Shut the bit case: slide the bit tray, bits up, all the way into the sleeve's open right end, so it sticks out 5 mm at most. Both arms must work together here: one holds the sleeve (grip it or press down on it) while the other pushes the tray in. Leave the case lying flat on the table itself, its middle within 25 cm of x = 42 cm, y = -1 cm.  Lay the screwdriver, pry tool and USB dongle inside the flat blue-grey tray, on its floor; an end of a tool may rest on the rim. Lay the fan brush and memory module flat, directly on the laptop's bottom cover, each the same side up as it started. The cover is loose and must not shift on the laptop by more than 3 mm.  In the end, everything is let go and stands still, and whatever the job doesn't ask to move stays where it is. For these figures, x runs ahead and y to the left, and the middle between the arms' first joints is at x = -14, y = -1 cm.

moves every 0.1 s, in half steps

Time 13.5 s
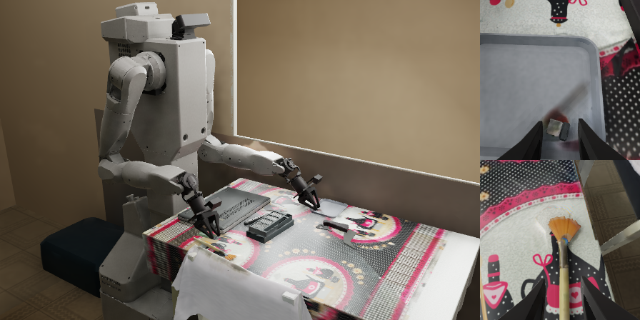C519 R478700625549573453431500428031e368670721 L581710704560568459444499417031e460674789

R502528496506504505500e501504480 L498482497
R502506499e484500477 L505470504
L503464501
R499498496 L502470499
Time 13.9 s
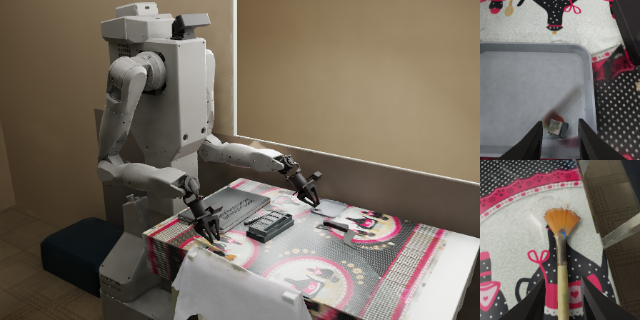C519 R477703624547575454430500429031e368670718 L581705704560568458444499417031e460674790

L502476499
Re485498481 L503480501
Re481498479 L503480501
L502480499e511500512
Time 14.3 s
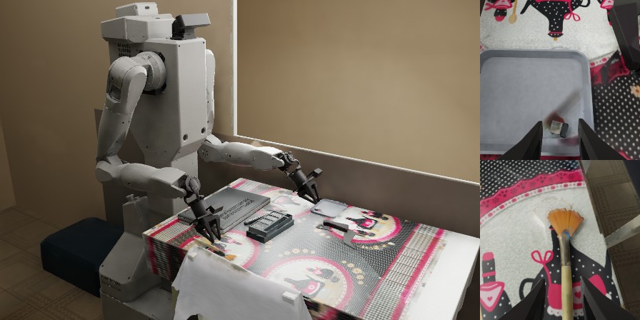C519 R478703624547575453430500429031e366670716 L581702705560568459445498417031e461674790

L502480499e513498513
L503484501
Re486498483 L503490501
Re486498483 L502496499
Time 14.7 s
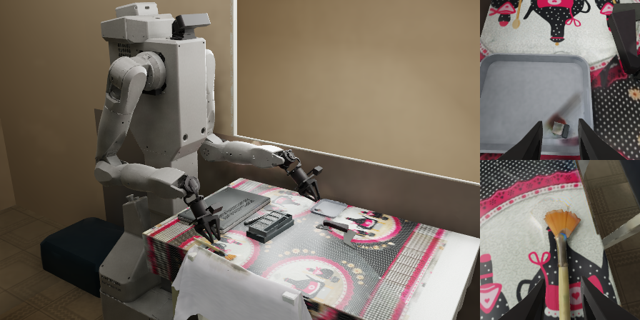C519 R478703624547575453429501429031e366670715 L581700705560568458444499417031e462674792

hold
hold
hold
hold
